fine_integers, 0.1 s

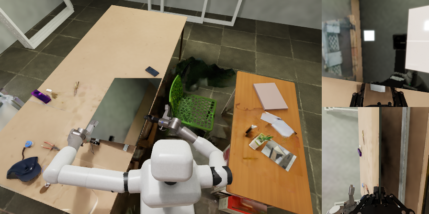R 498 134 145, 47 82 -33, -11 -31 -94, 5. L 364 534 21, 16 -6 -98, -32 -95 0, 50. Camera -151 45 1288, 54 -3 -84, -6 -100 -1
49846,13425,14499,-18732,4432,-3891,522,36405,53407,2075,30567,-5067,2684,4982

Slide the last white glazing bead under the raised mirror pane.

49845,13425,14495,-18722,4444,-3876,0,35300,53826,3128,30583,-5105,2686,6000
